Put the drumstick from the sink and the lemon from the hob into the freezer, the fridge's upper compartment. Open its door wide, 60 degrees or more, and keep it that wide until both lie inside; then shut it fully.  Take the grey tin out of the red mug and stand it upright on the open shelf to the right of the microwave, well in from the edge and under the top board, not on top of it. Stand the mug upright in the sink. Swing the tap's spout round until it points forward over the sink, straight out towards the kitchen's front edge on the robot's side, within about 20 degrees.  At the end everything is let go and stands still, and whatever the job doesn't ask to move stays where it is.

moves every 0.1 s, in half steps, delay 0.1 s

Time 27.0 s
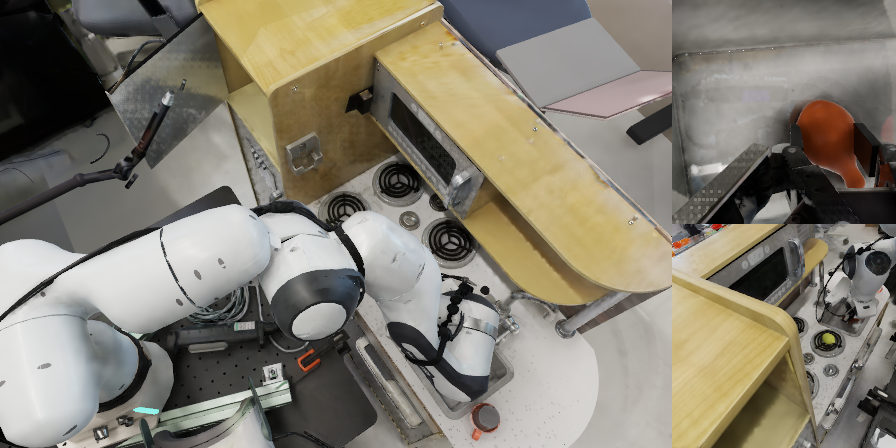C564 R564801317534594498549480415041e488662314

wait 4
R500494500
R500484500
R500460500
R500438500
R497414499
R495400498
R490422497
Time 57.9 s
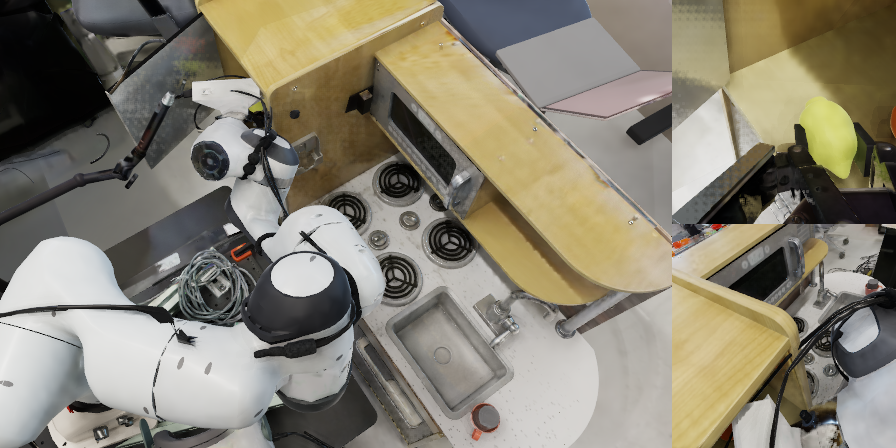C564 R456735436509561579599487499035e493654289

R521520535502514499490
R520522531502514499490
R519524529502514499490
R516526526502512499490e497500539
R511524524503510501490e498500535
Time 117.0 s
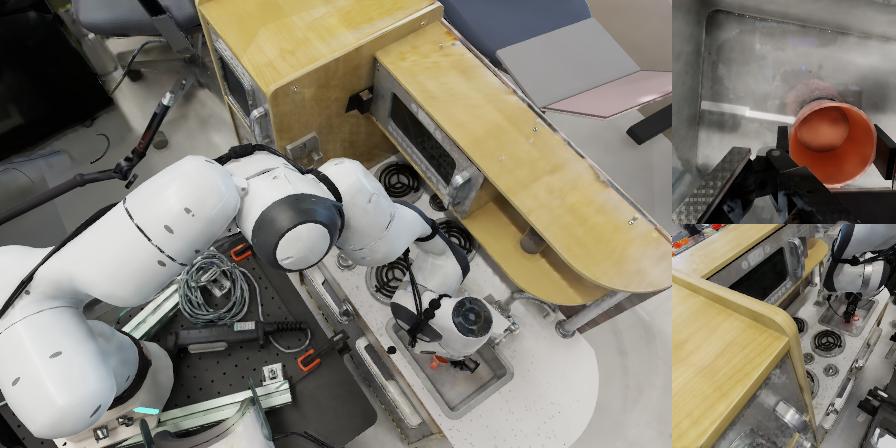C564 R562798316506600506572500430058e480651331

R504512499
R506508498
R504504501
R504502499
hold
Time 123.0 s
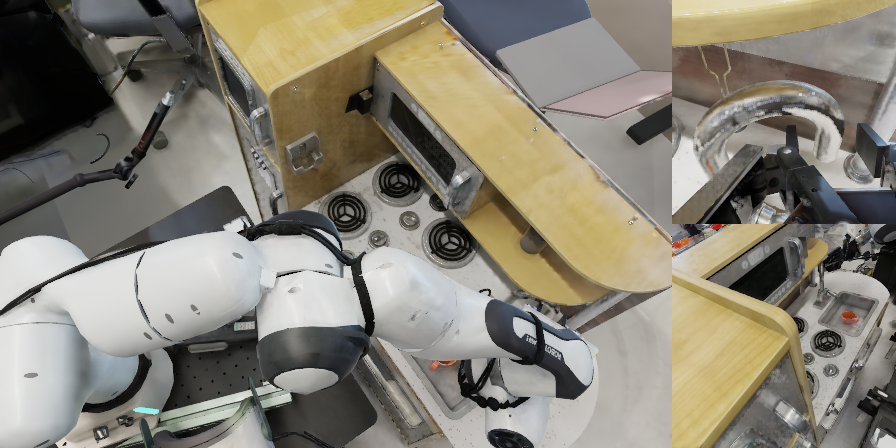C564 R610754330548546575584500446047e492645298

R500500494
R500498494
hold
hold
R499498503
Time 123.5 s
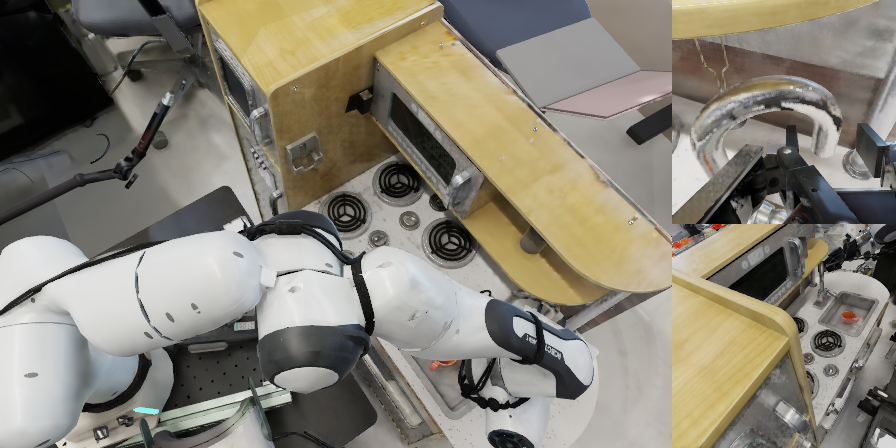C564 R610755329548547574584500446047e492645298

R499498503
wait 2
R498498501500498500460
R498498501500498500460
R499498503500498500460
R499498503502498499465
R499498503503500501474
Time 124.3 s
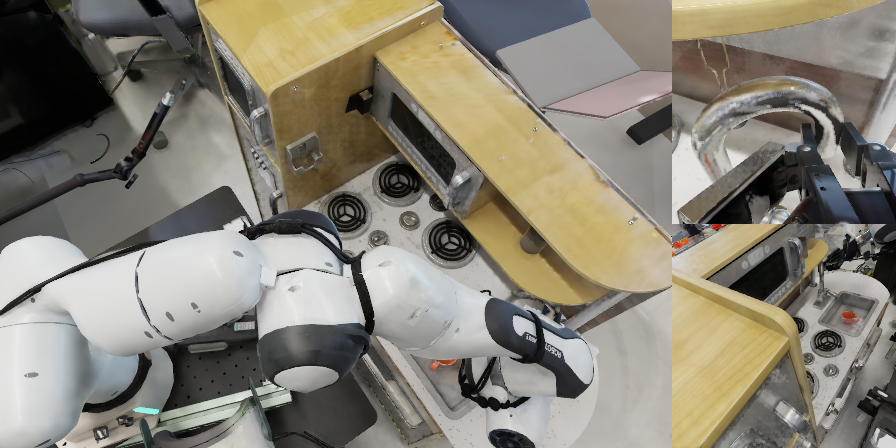C564 R610755329547547574584500446023e492645298

R498498501503500501480
R498498501503500501480
R498498501503500501480
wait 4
R494498494503504501490
R490500484500510500490
R480500473500518500490
R472500463500526500490
R462500454500532500490
R454500448496534499490
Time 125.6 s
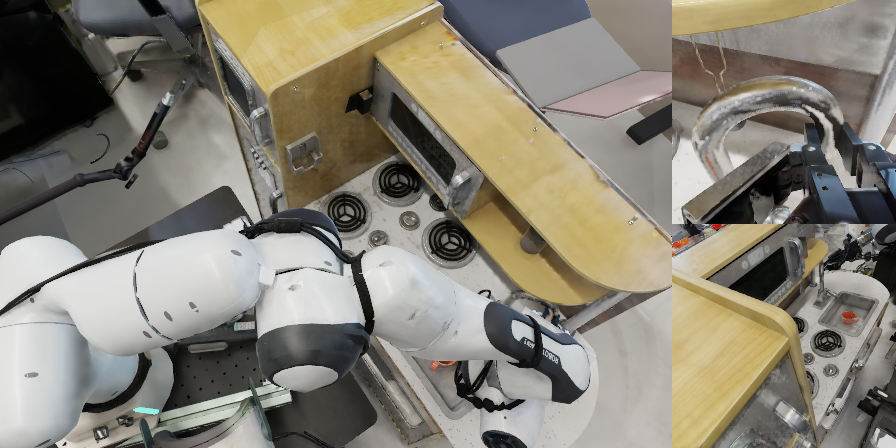C564 R609754327552545573581502441020e491643298

R443500448494536500490
R436500451492536501490
R429498455492534501490
R423498462491532503490
R417498470491526503490
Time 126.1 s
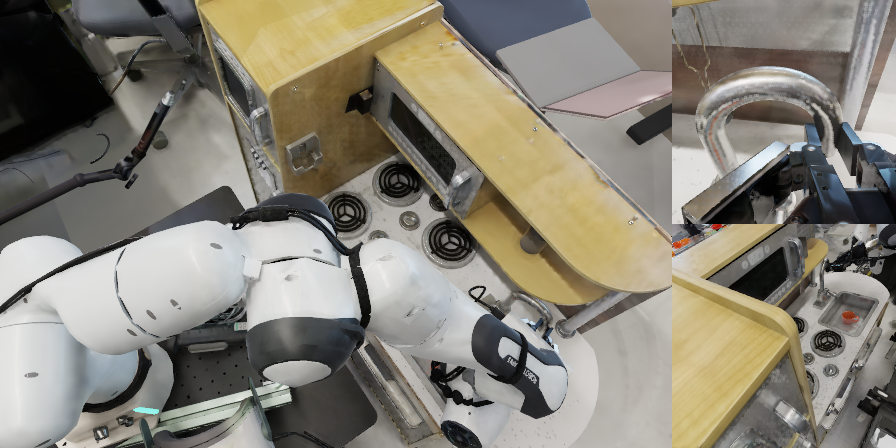C564 R605755321564544563569502428020e490636298

R412498478491522503490
R411498489492514503490
R412498497492510503490
R418498508493506505490
R421498516492504503490
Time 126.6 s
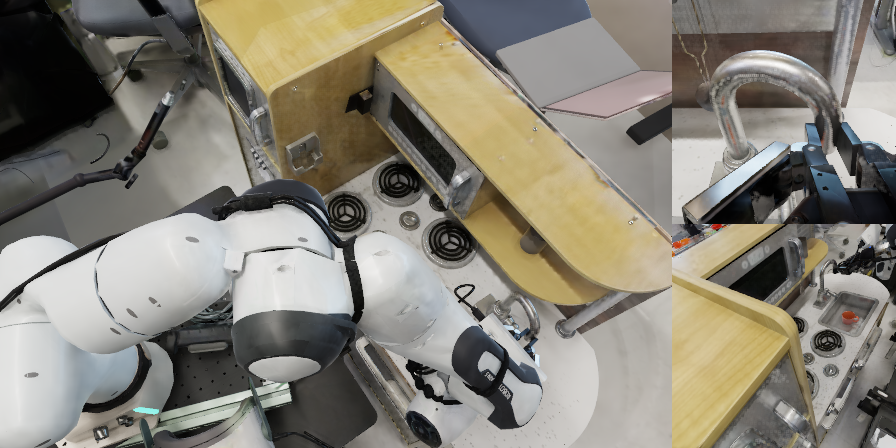C564 R597755316571545554560502420020e487628298

R421498524494502502514
R420496531494500502506
R415496541494498502506
R416496545494500500500
R430496548494498500500
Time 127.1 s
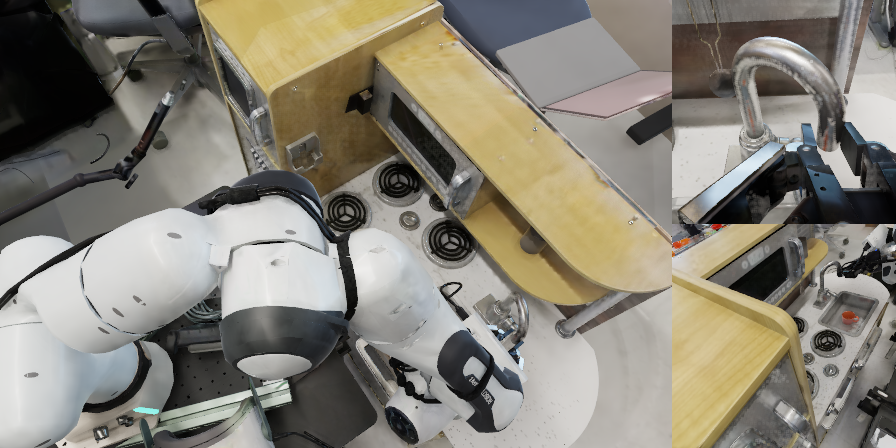C564 R589755315572545552557503418025e486624298

R435496555494496500500
R441496559494496500500
R447496559493496498500
R452496545491498499500
R463496522491500499500
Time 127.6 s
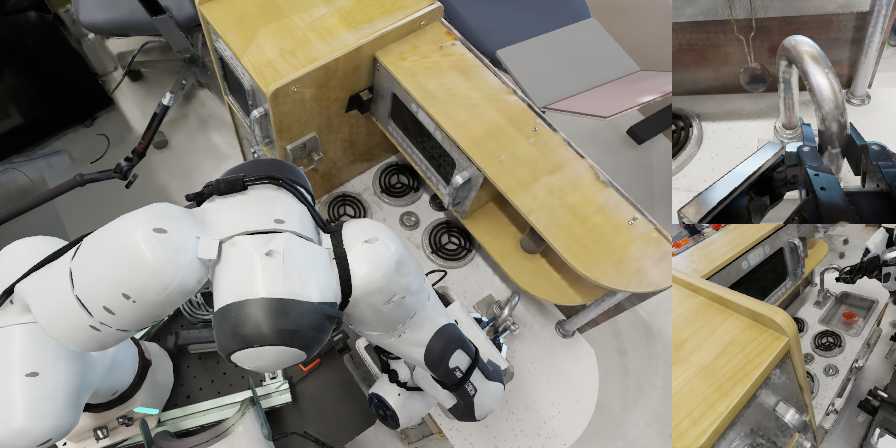C564 R583755322571545554559504419025e484621299

R465494510491502499500
R469494507491504499500
R465496510491504499500
R465496515489504500500
R468498511489502500500
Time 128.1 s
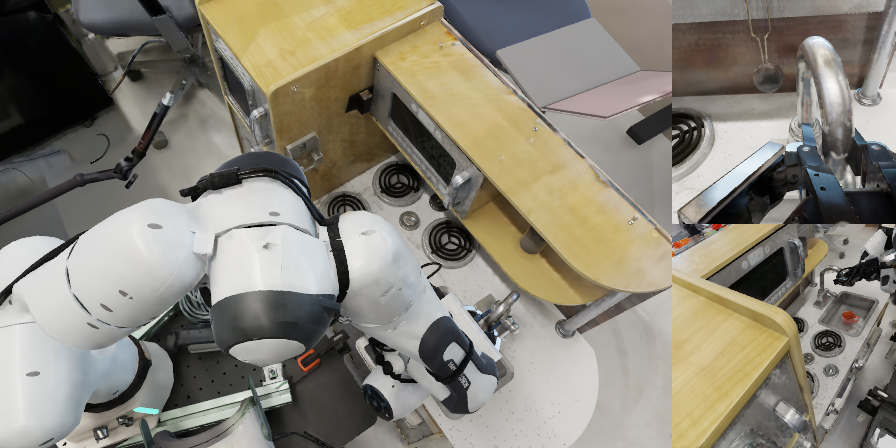C564 R580755325571545554559504419025e483620301

R471498508489502500500
R473498503489502500500
R475498501489502500500
R475498501489502500500
R477498500489502500500
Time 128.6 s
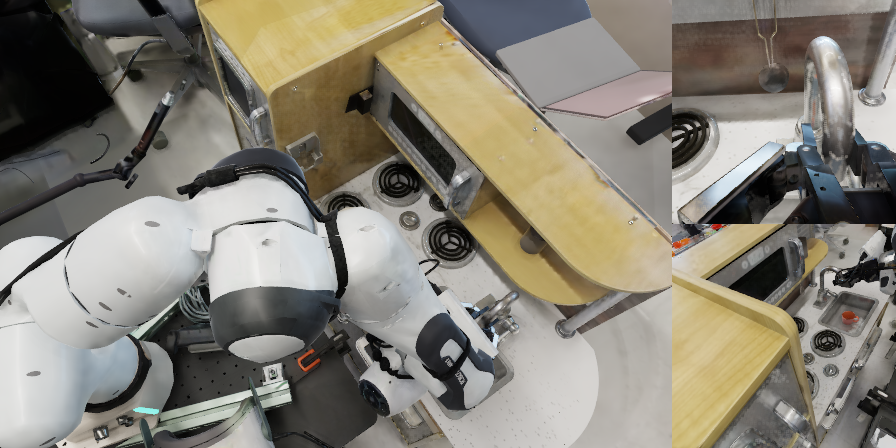C564 R579754326572545554558504419025e483619301

R478498499491502499500
R485500499492500501500
R490500497494500502500
hold
hold
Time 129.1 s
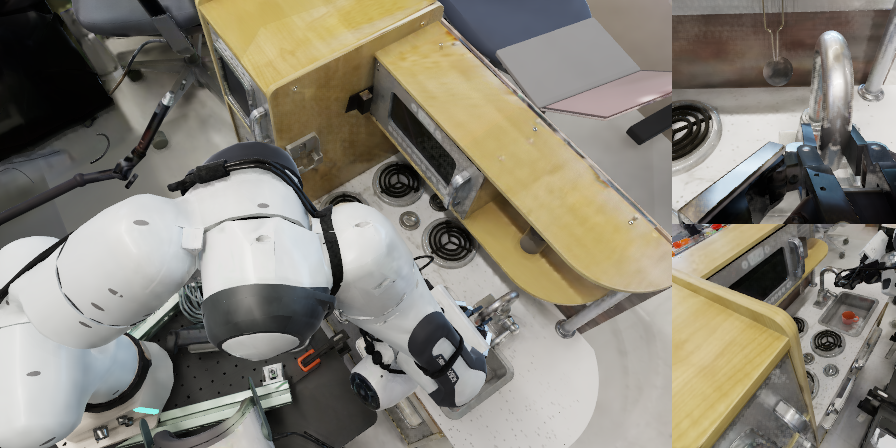C564 R576754326572547551558501418025e482617301

R504504499
R504504501
R504504501
R504504501
R504504501
R504504501
R504504501
R504504501
R504504501
R504504501
R503504501
R502504499
R502504499
hold
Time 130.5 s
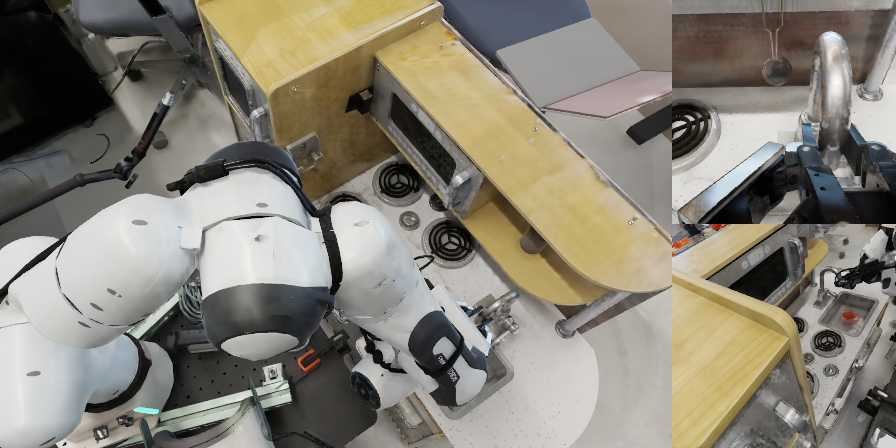C564 R576754326572547551558500418025e482617301

hold
hold
hold
hold
R499498498500500500526
R497498499500500500526
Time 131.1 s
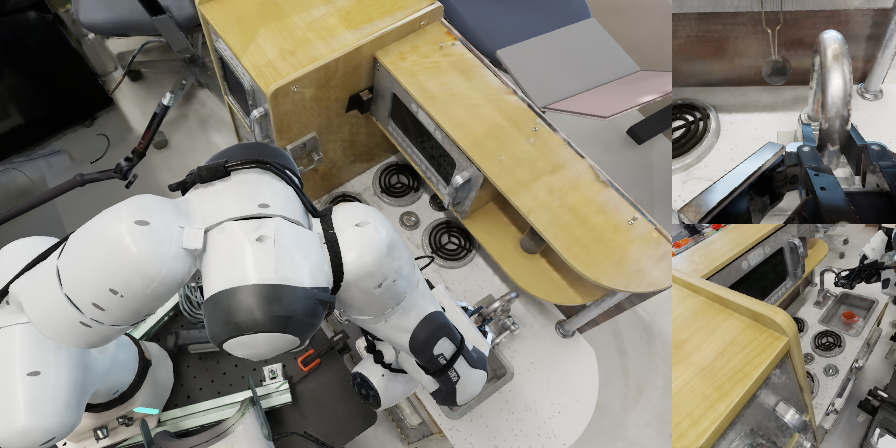C564 R577754326572547551558500418026e482617301

R497498499500500500524
R497498499500500500515
R480486486500500500506
R461474474
R443464461
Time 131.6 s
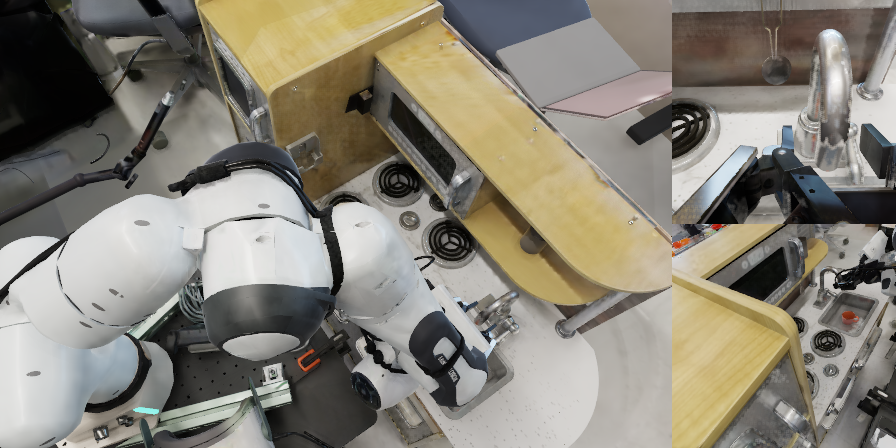C564 R576754326572547551558500418052e482616301

R436452457
R438446463
R443446471501496496500
R448450480502494493500
R454456485502494493500
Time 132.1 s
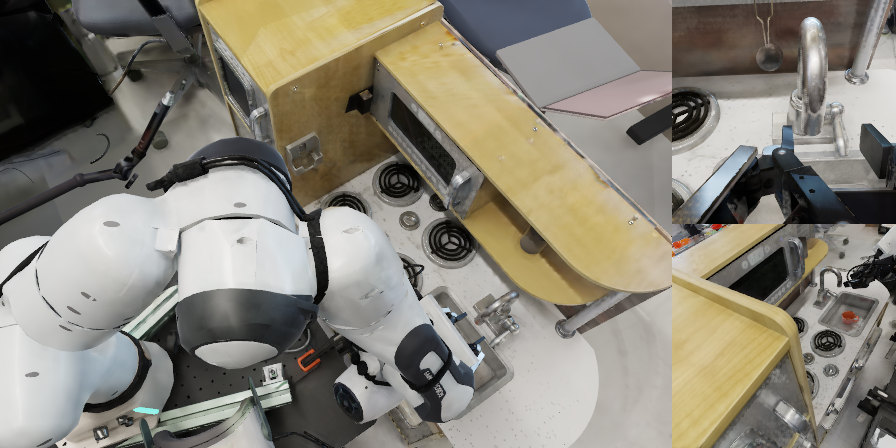C564 R569751319572549549556501417052e479611298

R459462487502494493500
R464466489502494493500
R467468491502494493500
R469468490501494496500
R471468489501496496500
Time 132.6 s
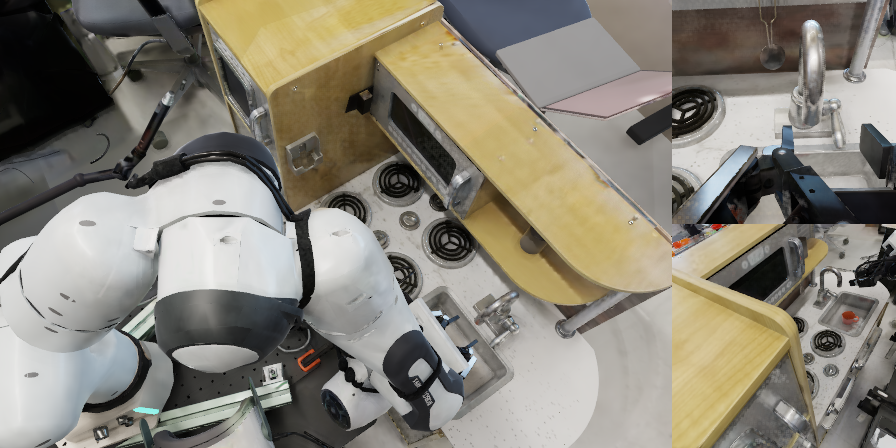C564 R565748317572549550556501417052e476607297

R474470492500496494500
R479474495502496493500
R482476496502496493500
R484478497502496493500
R486480497500494494500
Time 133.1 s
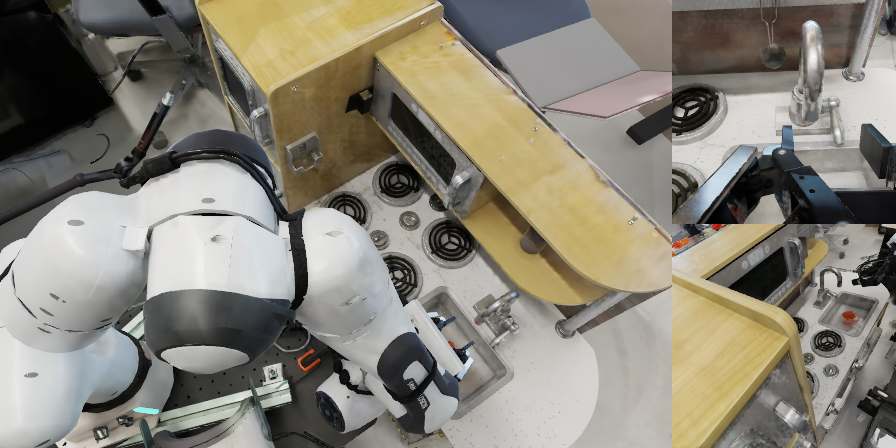C564 R563747316572549549556501417052e475605296

R487480498500494494500
R489482498501496496500
R491486499
R494492500
R498498501
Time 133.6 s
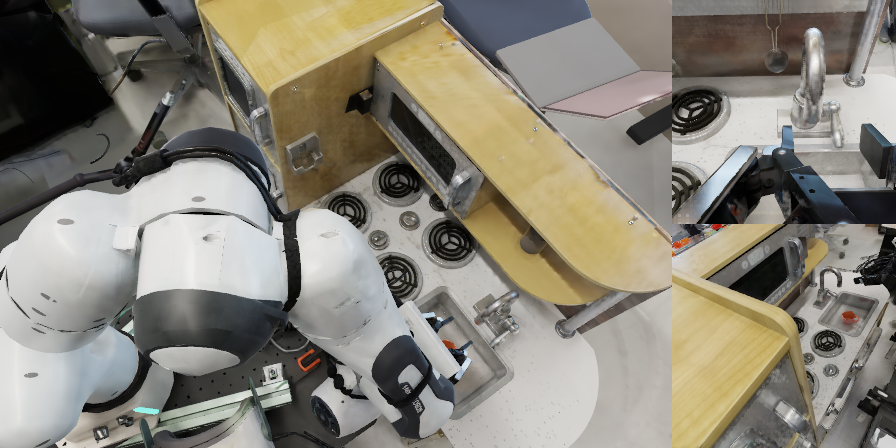C564 R561744315572547551558500418052e474604296

hold
R503504501
R503504501
R503504501
R503504501
R503504501
R503504501
R503504501
R503504501
R503504501
R503504501
R503504501
R502504499
R503504501
R503504501
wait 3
